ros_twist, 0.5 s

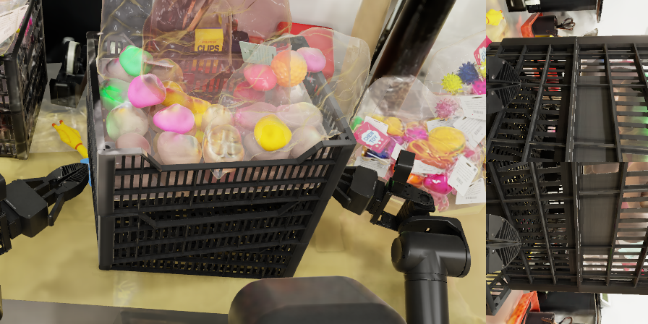R 569 -210 185, 51 86 0, 86 -51 0, 0. L 553 214 190, 64 -77 1, -77 -64 0, 0. Camera -135 191 976, 65 -25 -72, -17 -97 19

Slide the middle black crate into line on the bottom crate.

right_twist: {linear: {x: -0.012, y: 0.023, z: 0.001}, angular: {x: 0.00, y: 0.00, z: 0.00}}
right_gripper: {position: 0.000}
left_twist: {linear: {x: -0.007, y: -0.024, z: -0.001}, angular: {x: 0.00, y: 0.00, z: 0.00}}
left_gripper: {position: 0.000}
